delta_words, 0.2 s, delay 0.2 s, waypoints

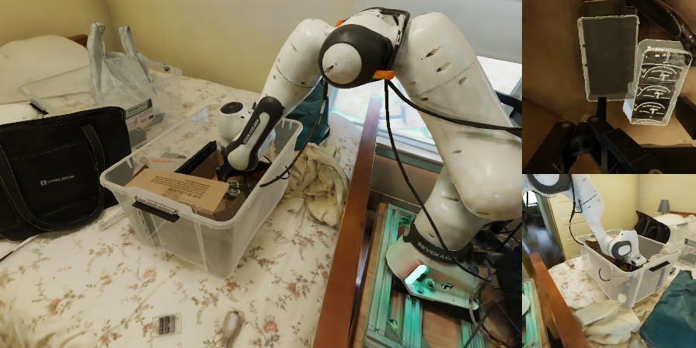R -61 684 809, 2 98 17, -97 6 -25, 66. Camera 716, 3 62 79, 100 -5 0

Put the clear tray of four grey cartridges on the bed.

R left 7 down 9 away 8 tipleft 1 open 1
